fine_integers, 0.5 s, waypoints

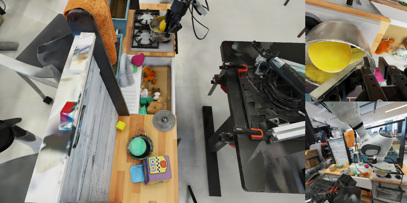R 584 -342 95, 34 22 -92, -31 94 11, 24. Camera 600 366 775, 4 -45 -89, -100 -7 0
58437,-34178,9508,-4073,27253,2436,2351

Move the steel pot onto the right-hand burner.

59035,-34135,9108,-4107,27161,2231,2366
